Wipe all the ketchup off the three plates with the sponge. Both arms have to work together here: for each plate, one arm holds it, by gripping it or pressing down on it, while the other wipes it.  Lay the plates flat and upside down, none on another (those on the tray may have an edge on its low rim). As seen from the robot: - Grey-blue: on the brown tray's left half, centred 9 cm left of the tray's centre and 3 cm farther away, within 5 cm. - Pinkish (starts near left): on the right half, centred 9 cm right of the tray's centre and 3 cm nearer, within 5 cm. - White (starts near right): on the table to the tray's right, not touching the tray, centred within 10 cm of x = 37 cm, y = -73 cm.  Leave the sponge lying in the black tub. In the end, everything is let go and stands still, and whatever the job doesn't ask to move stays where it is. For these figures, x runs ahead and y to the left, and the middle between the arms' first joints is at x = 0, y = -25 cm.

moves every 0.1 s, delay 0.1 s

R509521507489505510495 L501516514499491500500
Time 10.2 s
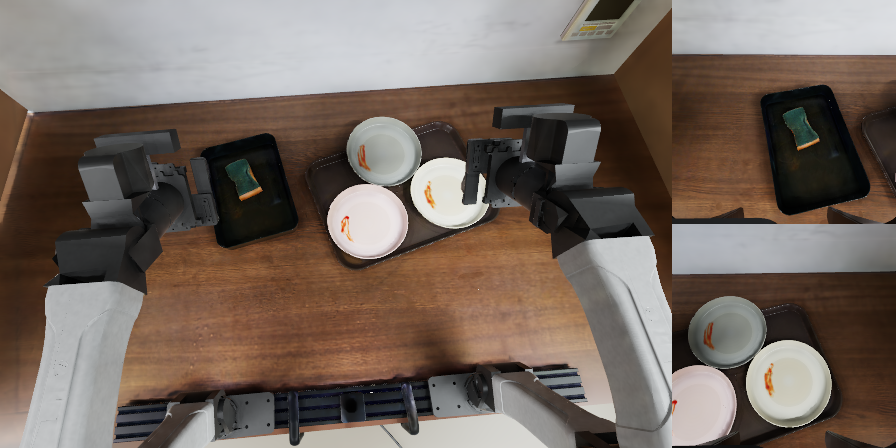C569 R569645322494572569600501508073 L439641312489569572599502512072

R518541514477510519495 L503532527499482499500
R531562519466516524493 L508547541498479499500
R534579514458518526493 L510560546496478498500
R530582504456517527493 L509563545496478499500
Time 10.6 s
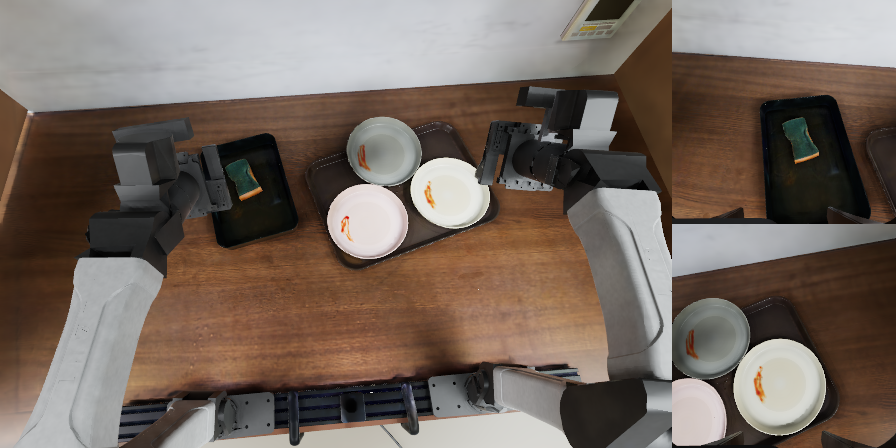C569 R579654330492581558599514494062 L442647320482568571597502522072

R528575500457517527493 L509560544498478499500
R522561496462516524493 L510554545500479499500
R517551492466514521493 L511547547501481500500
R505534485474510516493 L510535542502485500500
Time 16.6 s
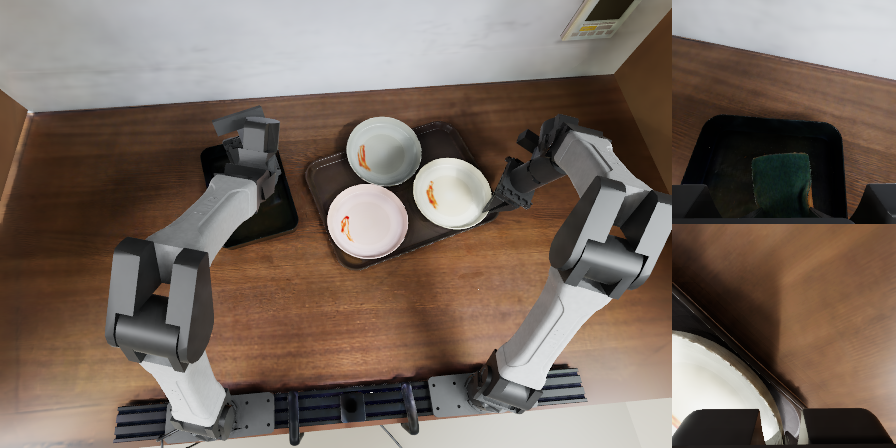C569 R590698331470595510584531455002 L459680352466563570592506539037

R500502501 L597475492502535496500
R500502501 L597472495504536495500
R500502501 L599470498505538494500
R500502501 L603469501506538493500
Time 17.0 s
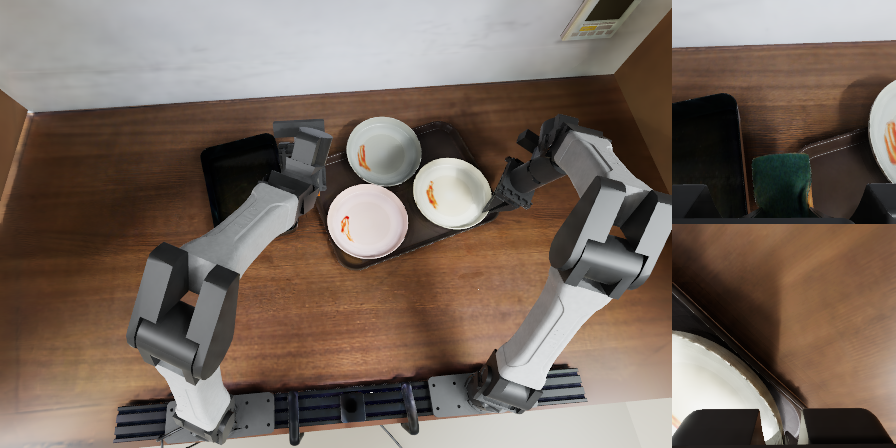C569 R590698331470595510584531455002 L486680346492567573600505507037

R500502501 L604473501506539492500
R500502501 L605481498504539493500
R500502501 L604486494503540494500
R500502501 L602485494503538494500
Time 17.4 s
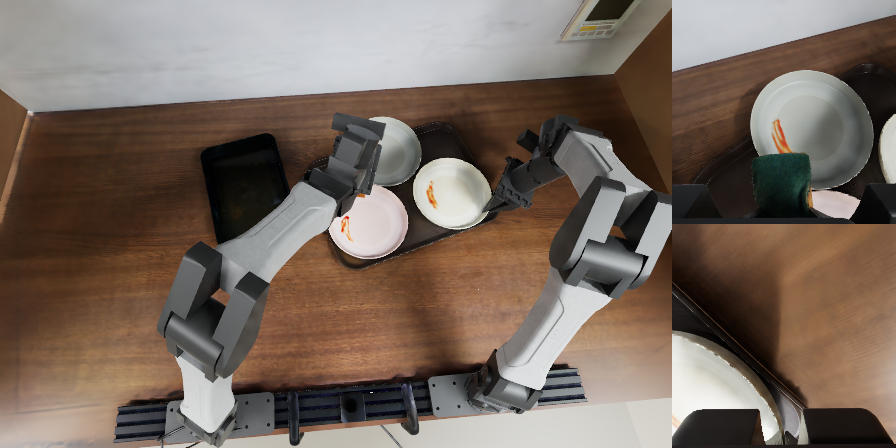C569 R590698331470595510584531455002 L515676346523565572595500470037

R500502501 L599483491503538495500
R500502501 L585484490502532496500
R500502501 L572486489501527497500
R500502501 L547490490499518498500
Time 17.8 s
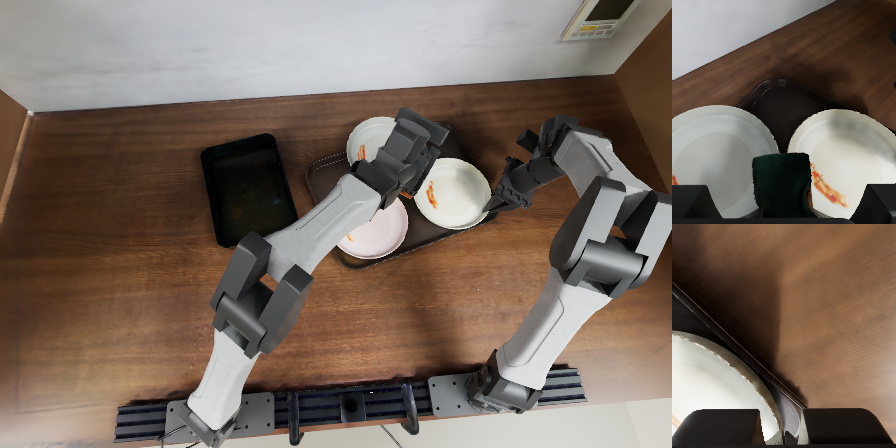C569 R590698331470595510584531455002 L543675347548562562580498440037

R500502501 L530492492499511499500
R500502501 L516493493499507499500
R500502501 L511491495499504499500
R500502501 L511489495500504498500
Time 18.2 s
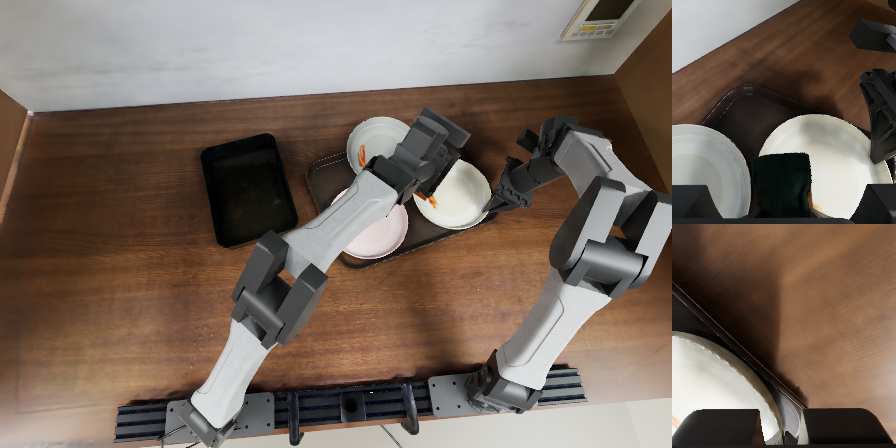C569 R590698331470595510584531455002 L550676346554563556574497432037

R500502501 L512487497501503498500
R500502500 L512487497502503497500
L512486498502503497500
R500502500 L511488498502503497500
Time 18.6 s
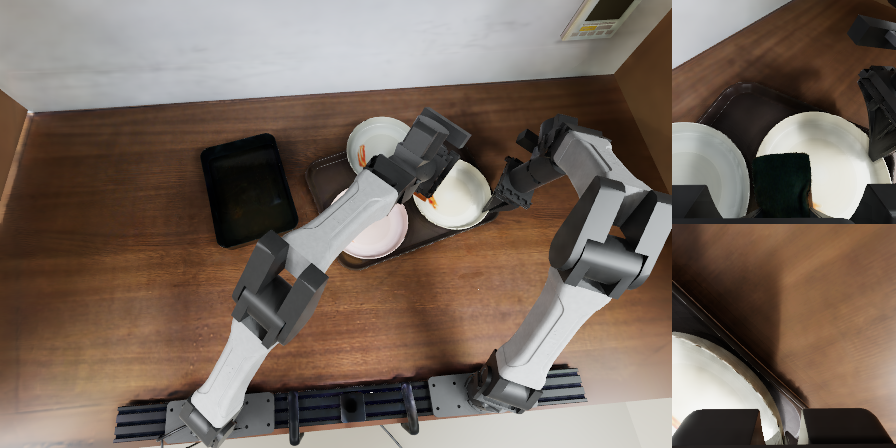C569 R590698331470595510584531456002 L550676346554564555573497432037

L510489498501502498500
L506495498
L502500499
L498505499
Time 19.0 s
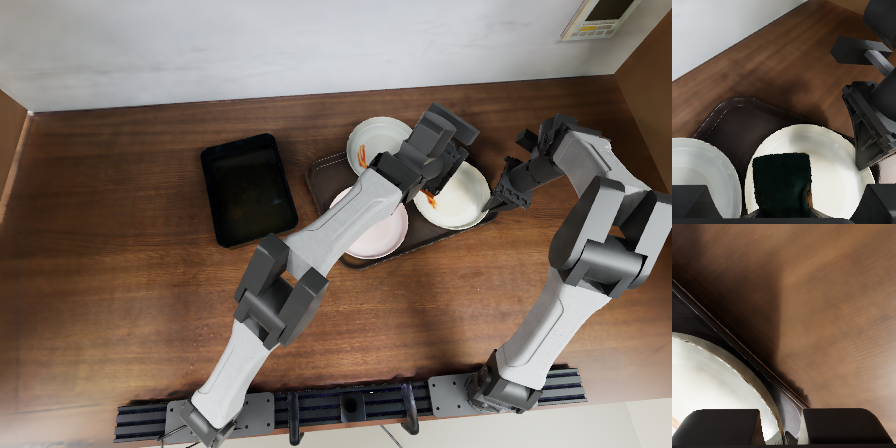C569 R590698331470595510584531456002 L554672345557561555571496430037

L497506500
L497505500
R501502500 L498502501
L498501501
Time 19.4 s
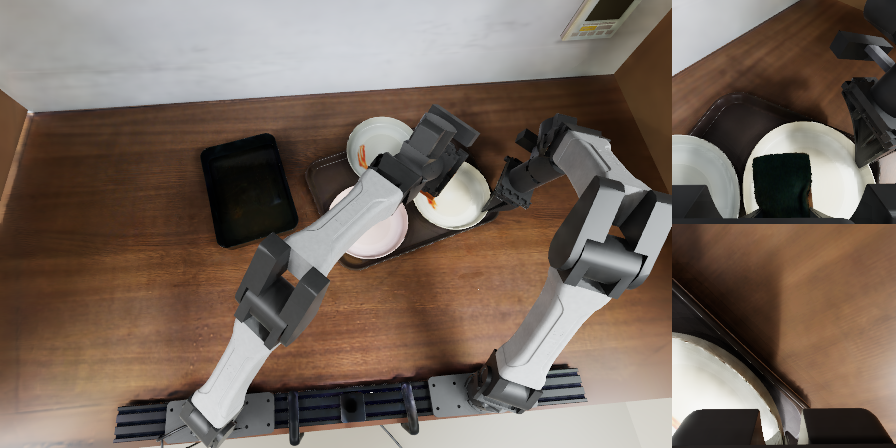C569 R590698331470595510584531456002 L553673345557562554571496430037

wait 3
L508516504
L516531507499499499500
L521542510
L525543510
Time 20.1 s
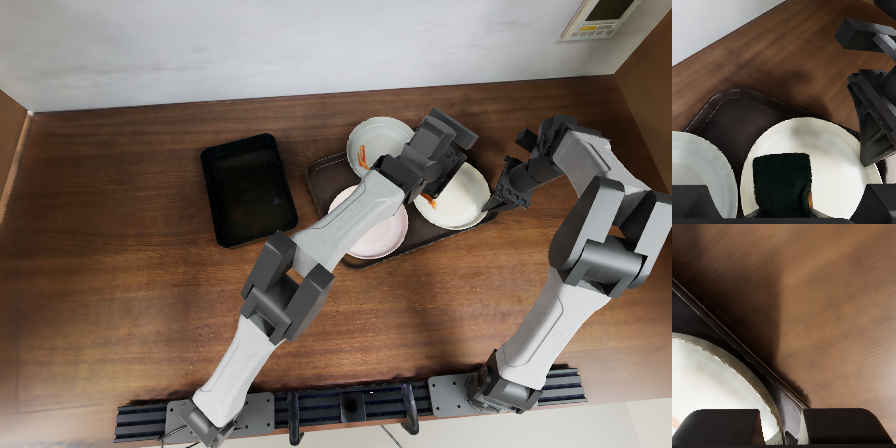C569 R590698331470595510584531456002 L554680346556565552571496430037

L523529508502500496500
R501502500 L521514509505499494500
R501502499 L515512507504499495500
R502502499 L510516505503499496500
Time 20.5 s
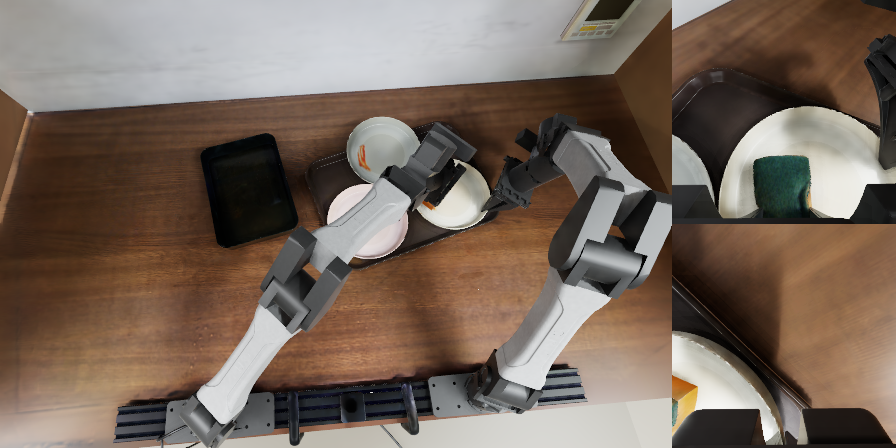C569 R589698331470595510584531456002 L558691347556566551571495429037

R502502499 L507514506502499497500
R502502499 L505513507
R501502499 L504513508
R501502499 L504510510
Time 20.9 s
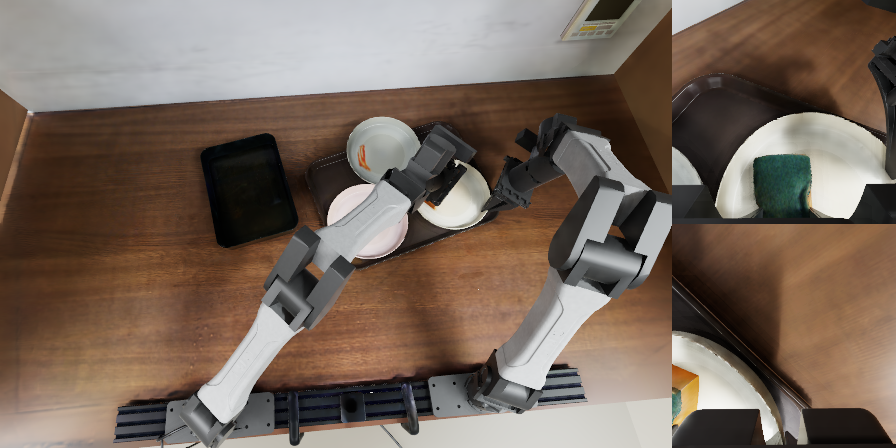C569 R589698331470595510584531456002 L560693349557563553571495429037

R501502499 L500510501499498500500
R502502499 L496511490498498501500
R502502499 L496511480497498501500
R501502499 L495509473497498502500
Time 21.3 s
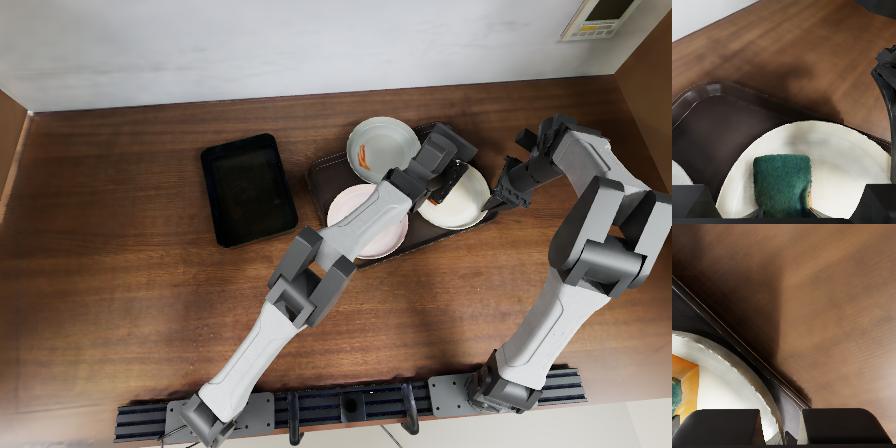C569 R589698331470595510584531456002 L562694351559560555570495429037

R502502499 L497509469496498503500
R502502499 L499509467495499503500
R502501499 L499510479495500503500
R502501499 L498510490495501503500
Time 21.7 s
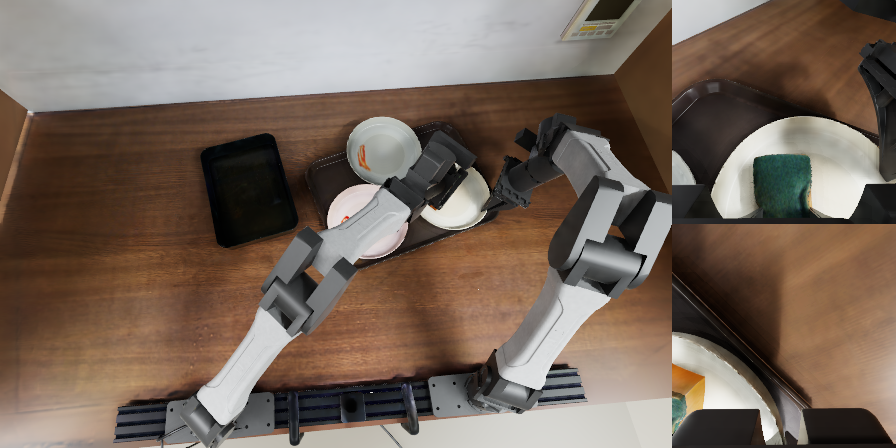C569 R589698331470595510585531457002 L561693347559558556571496430037

R502501499 L497510502495500503500
R502501499 L496509512495500502500
R502501499 L497510514495500502500
R502501499 L495512510495500503500
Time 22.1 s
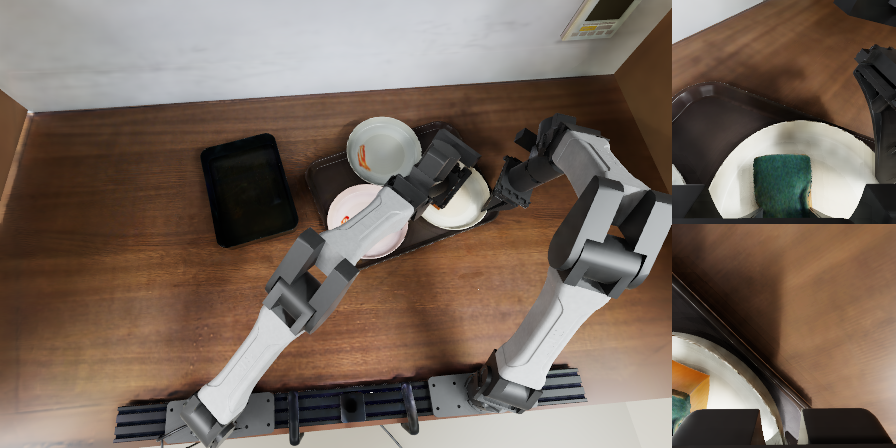C569 R589698331470595510585531457002 L564693349559559555570496429037

R501501499 L490512499495499503500
R502501499 L487513489496498504500
R502501499 L488512479496498504500
R502501499 L490510471496498504500
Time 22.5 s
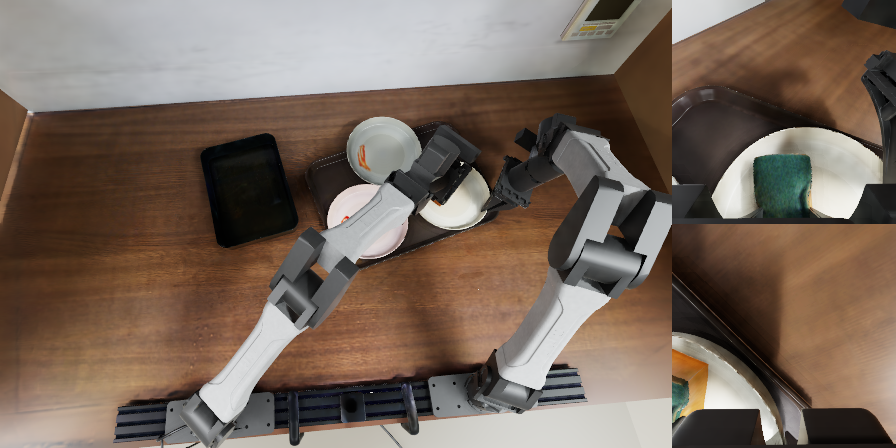C569 R589698331470595510585531457002 L564693350560558555570495429037

R502501499 L492507470495498504500
R502501499 L498505469496498504500
R502501499 L501492476496499503500
R502501499 L501479482496500502500
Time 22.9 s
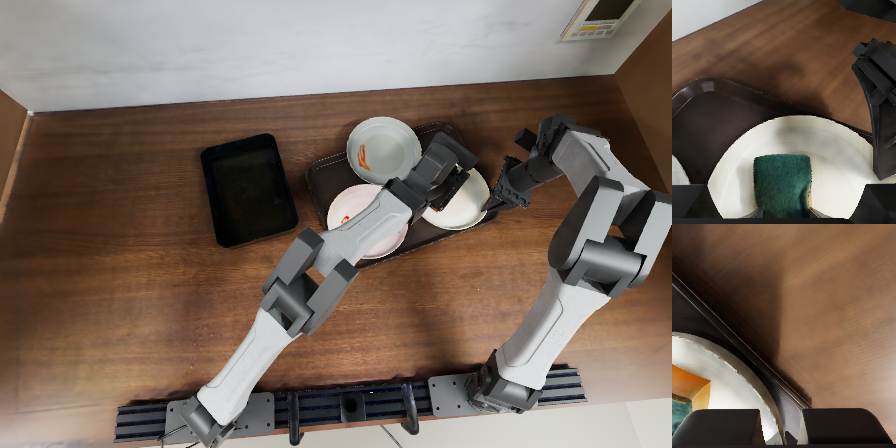C569 R589698331470595510585531457002 L562693346559559556571496429037

R502501499 L494462487495500502500
R502501499 L487444492496499502500
R501501499 L469439488496498500500
R501501499 L454437485498496497500
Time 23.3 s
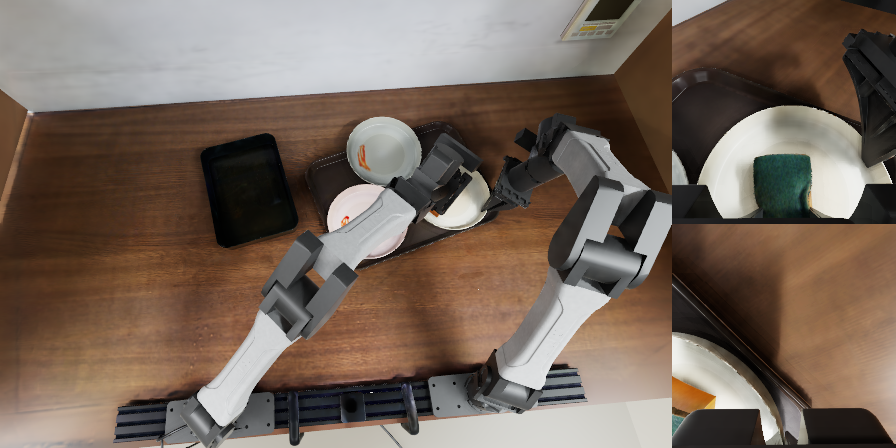C569 R589698331470595510585531457002 L561691342556564552571496429037

R502501499 L436445479500495495500
R502501499 L424457480501493494500
R502501499 L422468482502492493500
R501501499 L427471484504493491500
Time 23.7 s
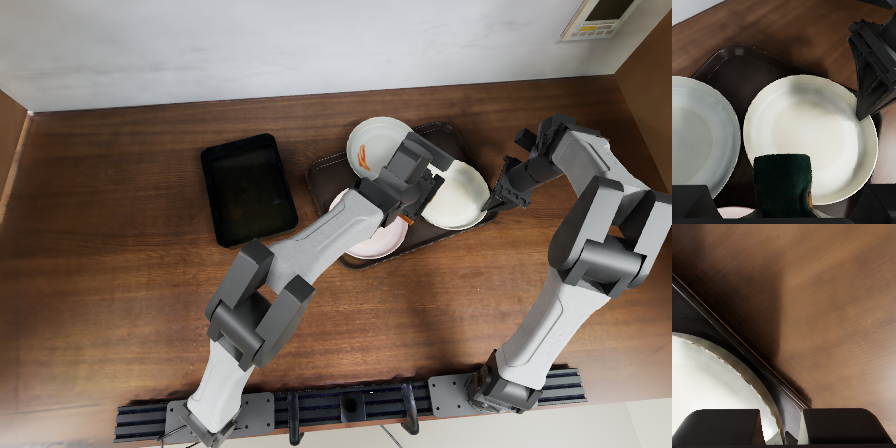C569 R589699331470595510585531457002 L539681333552569550574493433037

R501501499 L433469485506494490500
R502501499 L437465486508495490500
R501501499 L450465491510496491500
R501501499 L460468495510497492500
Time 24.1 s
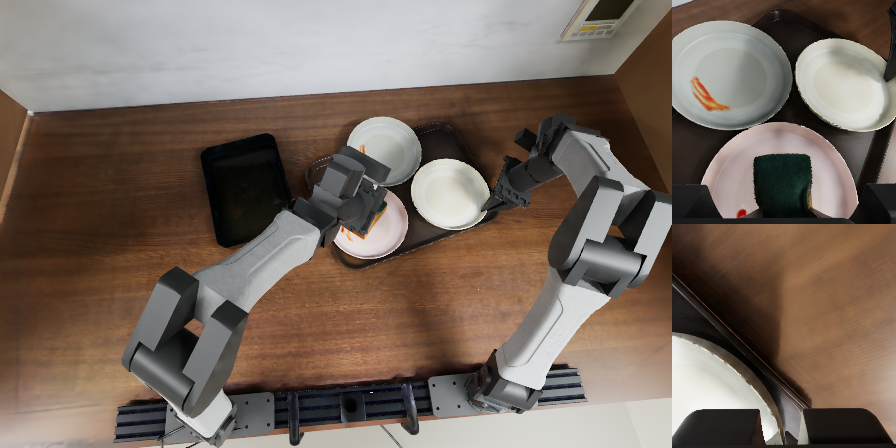C569 R589699331470595510585531457002 L516681325549570552580488441037

R502501499 L478474500509499494500
R502501499 L488480501508500495500
R502501499 L497483502507501496500
R501501499 L499484501507501497500
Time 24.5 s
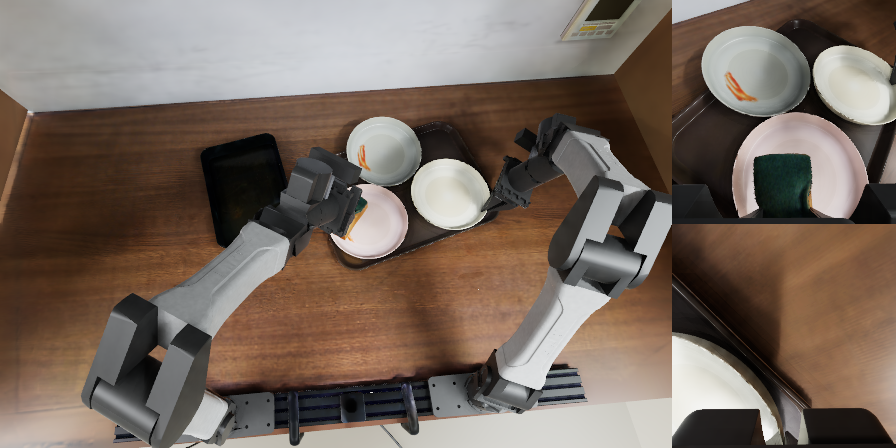C569 R589699331470595510585531457002 L505677323549567556582487444037

R502501499 L499482503507501497500
R502501499 L499482503507501497500
R501501499 L499482503507501497500
R502501499 L499482503507501497500
R502501499 L499484504507500497500
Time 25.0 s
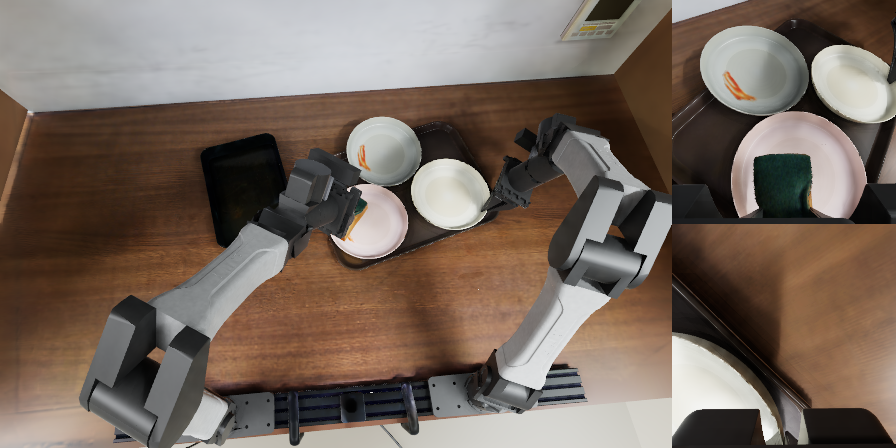C569 R589699331470595510585531457002 L505676323550566556581487443037

R501501499 L500489504505500498500
R502501499 L500496502
R502501499
R501501499 L499503499
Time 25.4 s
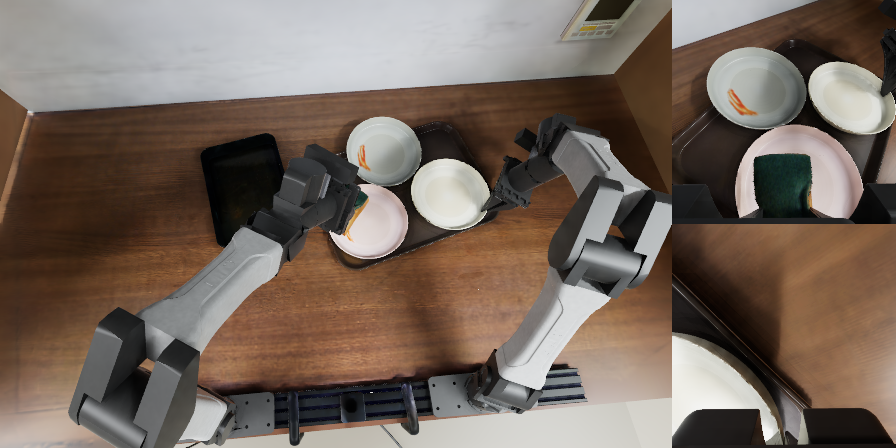C569 R589699331470595510585531457002 L505672324552561560581488442037

R502501499 L499503498
R502501499 L500503499
R501501499 L500502499
R502501499
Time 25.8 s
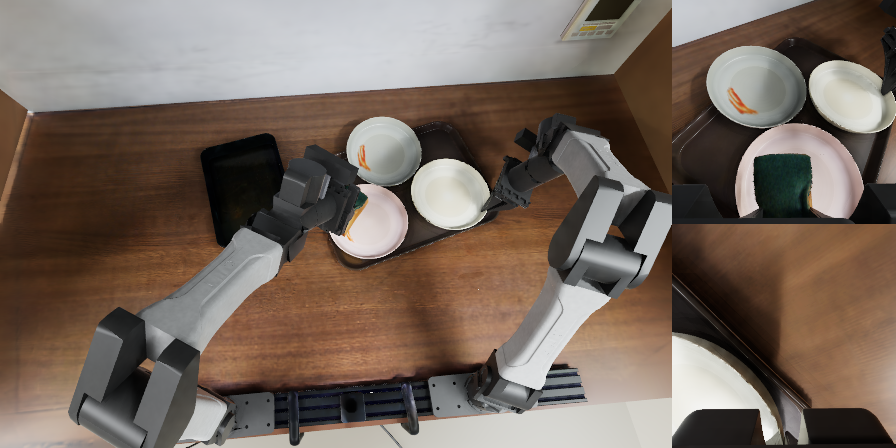C569 R589699331470595510585531457002 L505672324552561560581488442037

R502501499
R502485500501499500490
R502470501503497501498
R507449503508492503498
R511428505514487505498
R520411507523482505498
R525399505530479507498
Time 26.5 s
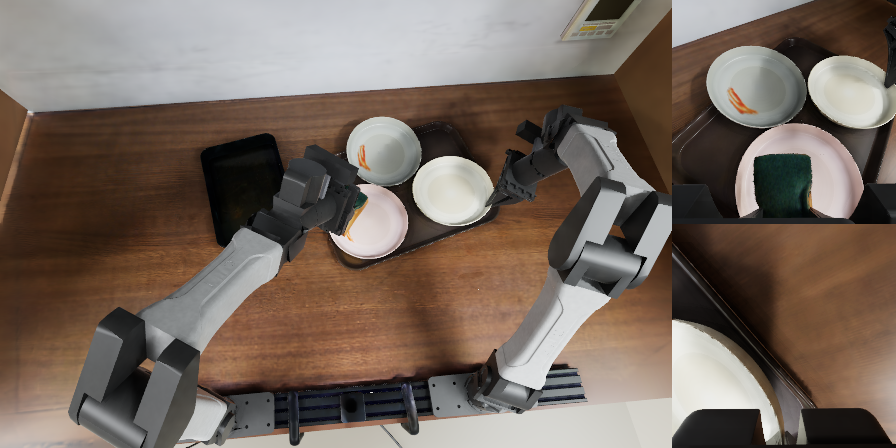C569 R592693334470595512589532467002 L505672324552561560581488442037

R532395503538477503498
R534394503545475498498
R534406504548476488498
R535419507549478479498
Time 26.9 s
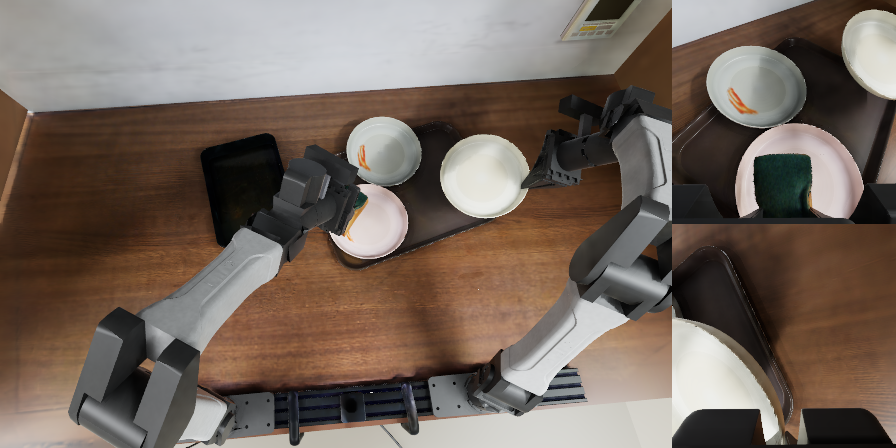C569 R606675337468588534593536495002 L505672324552561560581488442037

R537437509547481469498
R541448514545484462498
R547452519541488453498
R554449522539492445498
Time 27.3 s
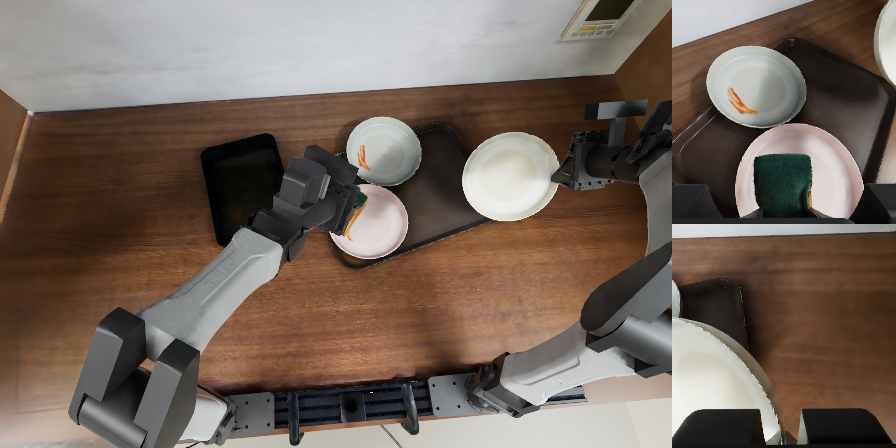C569 R617669337481578559598508520002 L505672324552561560581488442037

R558444522534496438498
R559440520530499434498
R556435519523502431498
R553437515517505430500
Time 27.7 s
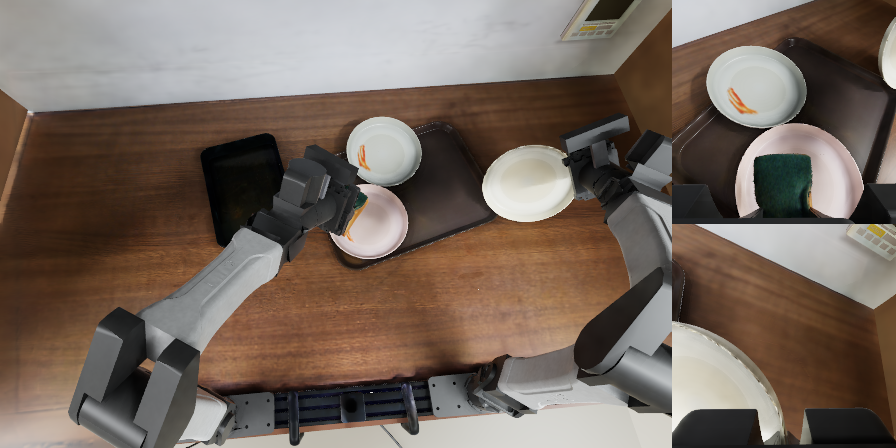C569 R631668342514563576586454523004 L505672324552561560581488442037

R548442511509508432500
R544447508504511435500
R539459506500513444495
R532468503498513454495
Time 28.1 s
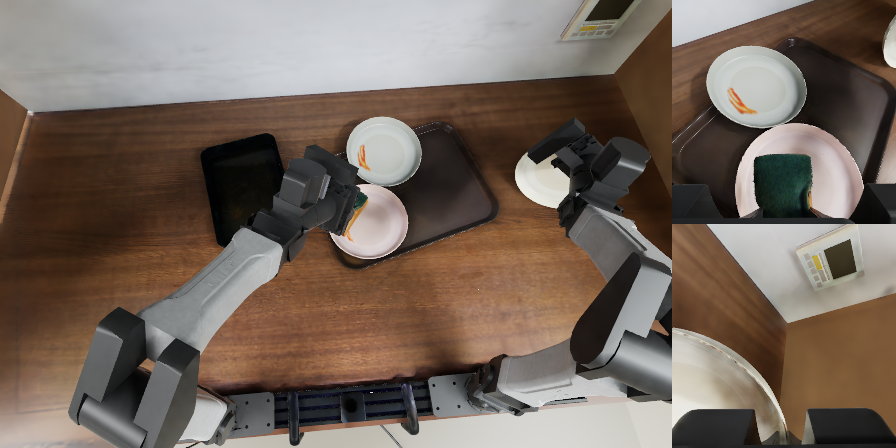C569 R640658347545539581547413516005 L505672324552561560581488442037

R522474501500510468494
R515478500502506479494
R509481498502503488494
R506483497501501494494
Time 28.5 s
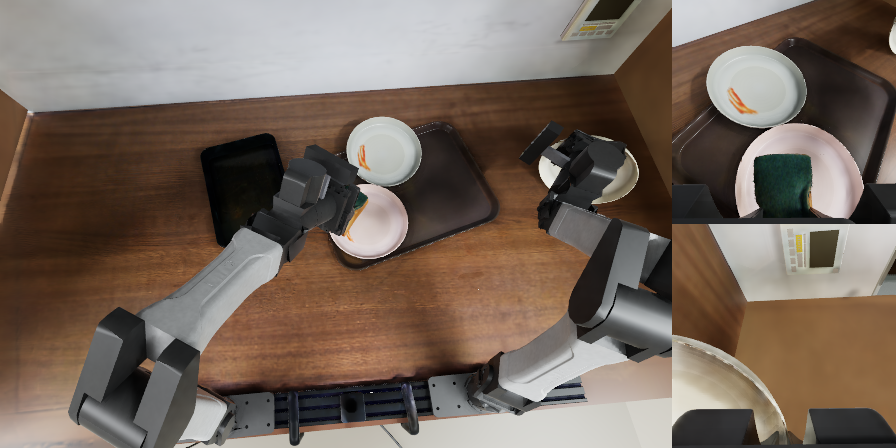C569 R646654350563518576514402512006 L505672324552561560581488442037

R504486497500500497495
R503488498
R503487499
R503486499
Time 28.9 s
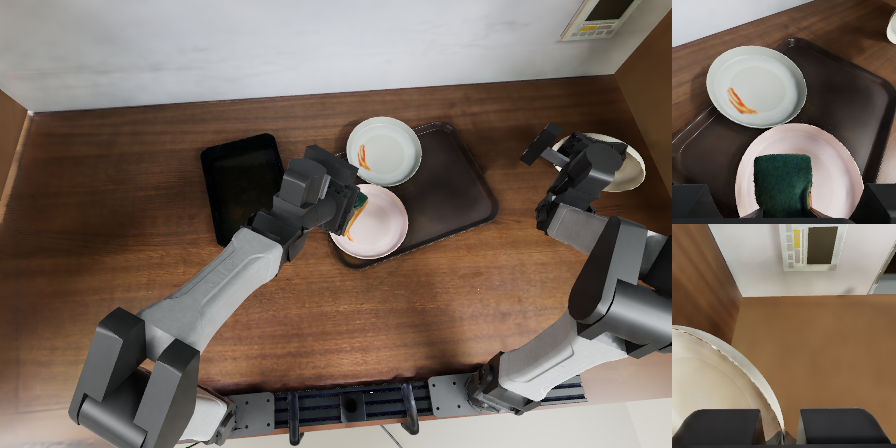C569 R647653350565516575510401512002 L505672324552561560581488442037

R502486500
R500487500
R500487500
R501487500
